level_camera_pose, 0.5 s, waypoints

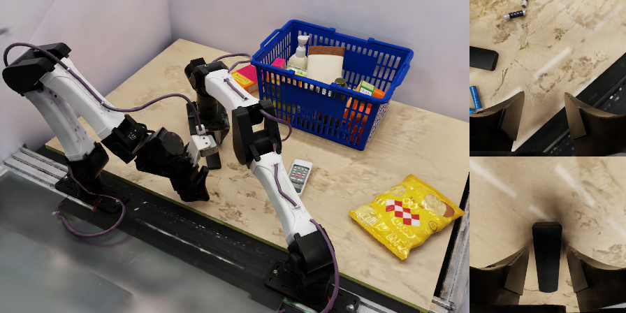R -72 934 1085, -4 96 29, 99 -1 17, 59. L -80 902 868, 76 58 29, 36 1 -93, 60. Camera 950, 0 68 74, 100 0 0
R482734521496596529599499517059 L480726467576558529536501407060

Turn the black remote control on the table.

R482734521496596529599499516000 L480725467576558529536501407060
